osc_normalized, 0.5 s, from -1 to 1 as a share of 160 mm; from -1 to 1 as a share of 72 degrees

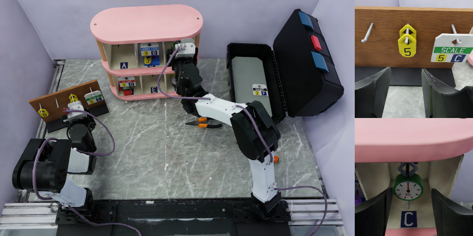R 528 -22 286, 98 6 21, 5 -100 2, 52. L 352 367 123, 91 40 -3, 40 -92 0, 41. Camera -185 13 961, 52 -3 -85, -2 -100 2

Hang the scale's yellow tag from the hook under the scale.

[-0.127, -0.012, -0.011, -0.002, 0.004, 0.004, -0.20, 0.000, 0.000, 0.000, 0.000, 0.000, 0.000, 0.04]
